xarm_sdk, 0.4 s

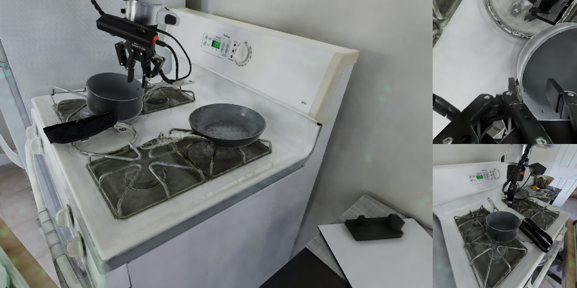R 520 164 140, -5 21 -98, -36 91 21, 41. Camera 68 -461 420, 68 50 -55, 62 -78 6
arm.set_servo_cartesian([520.4, 163.5, 139.8, 168.0, 1.8, -158.5])
arm.set_gripper_position(389)

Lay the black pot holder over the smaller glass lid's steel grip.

arm.set_servo_cartesian([534.9, 169.7, 119.9, 165.1, 2.3, -156.0])
arm.set_gripper_position(382)
